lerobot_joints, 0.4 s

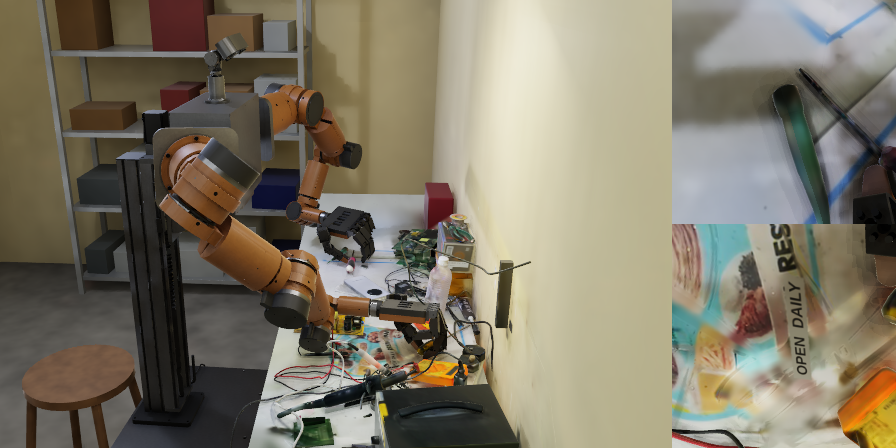R joints 141 -100 -43 33 1 -88 -49, 513 -188 16, 14 -5 -99, -74 66 -14, 25, tips -98 -78 145, -98 -116 147, -61 -116 141, -37 -90 43, -19 -109 35. L joints -87 -49 -1 74 -79 92 -133, 273 413 20, 19 1 -98, 98 6 19, 54, tips -94 73 150, -106 128 151, -81 145 151, -37 90 42, -18 109 35. Camera 435 -1776 951, -10 93 -34, 99 11 0
{"right_j1.pos": 140.7, "right_j2.pos": -99.8, "right_j3.pos": -43.2, "right_j4.pos": 32.8, "right_j5.pos": 1.3, "right_j6.pos": -87.5, "right_j7.pos": -48.8, "right_grip.pos": 16, "right_thumb_x.pos": -97.8, "right_thumb_y.pos": -78.0, "right_thumb_z.pos": 145.1, "right_index_x.pos": -97.6, "right_index_y.pos": -115.6, "right_index_z.pos": 146.6, "right_middle_x.pos": -61.4, "right_middle_y.pos": -115.9, "right_middle_z.pos": 141.1, "right_ring_x.pos": -36.9, "right_ring_y.pos": -90.1, "right_ring_z.pos": 43.1, "right_little_x.pos": -18.6, "right_little_y.pos": -108.8, "right_little_z.pos": 35.3, "left_j1.pos": -87.0, "left_j2.pos": -49.0, "left_j3.pos": -0.8, "left_j4.pos": 73.7, "left_j5.pos": -79.5, "left_j6.pos": 92.2, "left_j7.pos": -133.0, "left_grip.pos": 36, "left_thumb_x.pos": -94.0, "left_thumb_y.pos": 73.3, "left_thumb_z.pos": 149.6, "left_index_x.pos": -106.0, "left_index_y.pos": 128.0, "left_index_z.pos": 151.0, "left_middle_x.pos": -80.6, "left_middle_y.pos": 145.3, "left_middle_z.pos": 150.8, "left_ring_x.pos": -37.1, "left_ring_y.pos": 90.5, "left_ring_z.pos": 41.8, "left_little_x.pos": -18.4, "left_little_y.pos": 108.9, "left_little_z.pos": 34.7}

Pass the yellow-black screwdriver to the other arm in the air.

{"right_j1.pos": 140.4, "right_j2.pos": -98.7, "right_j3.pos": -41.6, "right_j4.pos": 35.6, "right_j5.pos": -0.9, "right_j6.pos": -90.5, "right_j7.pos": -47.4, "right_grip.pos": 15, "right_thumb_x.pos": -97.9, "right_thumb_y.pos": -78.0, "right_thumb_z.pos": 145.1, "right_index_x.pos": -97.8, "right_index_y.pos": -115.8, "right_index_z.pos": 146.7, "right_middle_x.pos": -61.4, "right_middle_y.pos": -115.9, "right_middle_z.pos": 141.1, "right_ring_x.pos": -37.0, "right_ring_y.pos": -90.3, "right_ring_z.pos": 43.2, "right_little_x.pos": -19.1, "right_little_y.pos": -109.2, "right_little_z.pos": 34.6, "left_j1.pos": -87.0, "left_j2.pos": -49.0, "left_j3.pos": -0.8, "left_j4.pos": 73.7, "left_j5.pos": -79.5, "left_j6.pos": 92.2, "left_j7.pos": -133.0, "left_grip.pos": 35, "left_thumb_x.pos": -93.9, "left_thumb_y.pos": 73.4, "left_thumb_z.pos": 149.5, "left_index_x.pos": -105.9, "left_index_y.pos": 128.0, "left_index_z.pos": 151.0, "left_middle_x.pos": -81.2, "left_middle_y.pos": 146.0, "left_middle_z.pos": 150.8, "left_ring_x.pos": -37.1, "left_ring_y.pos": 90.6, "left_ring_z.pos": 42.2, "left_little_x.pos": -18.7, "left_little_y.pos": 109.3, "left_little_z.pos": 34.3}
